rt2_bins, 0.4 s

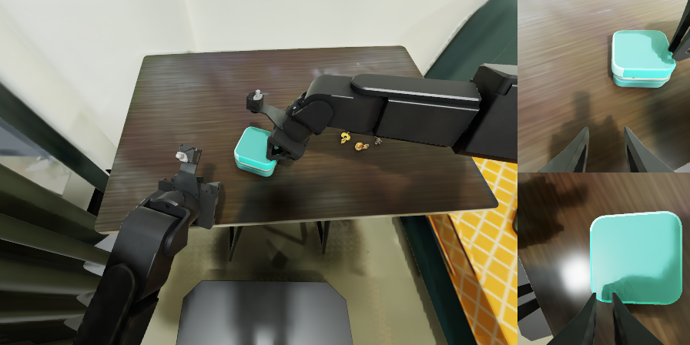R 507 -2 73, 2 43 -90, 93 -35 -14, 15. L 429 128 71, 75 -23 -62, -30 -96 0, 35. Base. Camera 218 26 486, 50 0 -86, 1 -100 0

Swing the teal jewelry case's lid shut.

0 115 87 162 128 125 126 152 128 128 128 128 128 128 163 128 128 128
